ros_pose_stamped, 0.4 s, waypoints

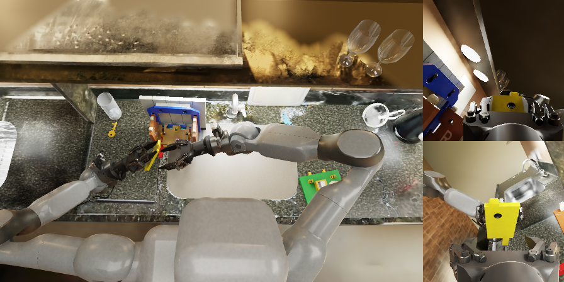R 325 162 236, -22 94 -26, 86 6 -50, 87. L 352 178 283, 34 -82 45, -85 -7 52, 55. Camera 50 -5 1217, 33 -1 -94, 1 -100 1
right_pose: {position: {x: 0.3248, y: 0.1625, z: 0.2362}, orientation: {x: -0.644, y: -0.465, z: -0.236, w: 0.559}}
right_gripper: {position: 0.0872}
left_pose: {position: {x: 0.3524, y: 0.1780, z: 0.2828}, orientation: {x: 0.505, y: -0.142, z: 0.528, w: 0.668}}
left_gripper: {position: 0.0548}

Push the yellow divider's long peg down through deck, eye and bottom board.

right_pose: {position: {x: 0.3167, y: 0.2058, z: 0.2250}, orientation: {x: -0.640, y: -0.464, z: -0.243, w: 0.563}}
right_gripper: {position: 0.0675}
left_pose: {position: {x: 0.3528, y: 0.1782, z: 0.2832}, orientation: {x: 0.504, y: -0.142, z: 0.528, w: 0.668}}
left_gripper: {position: 0.0423}
